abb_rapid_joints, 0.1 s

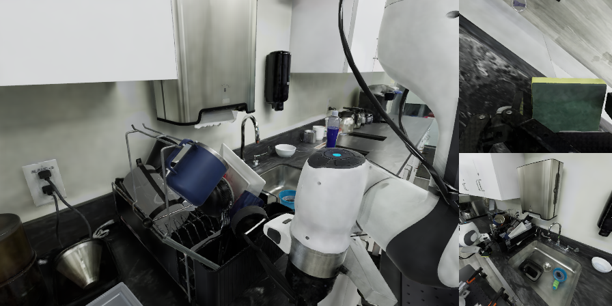R joints 40 21 -1 -156 -4 180 14, 309 253 17, 6 3 -100, -46 89 0, 87. Camera 241 564 472, 54 -77 -34, -82 -57 -1
MoveAbsJ [39.9,21.2,-0.7,-155.9,-3.7,180.4,14.3], vmax, fine, tool0;
g_MoveTo 87.4;

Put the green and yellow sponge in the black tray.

MoveAbsJ [40.5,22.4,-1.0,-155.3,-3.6,180.9,14.6], vmax, fine, tool0;
g_MoveTo 87.8;
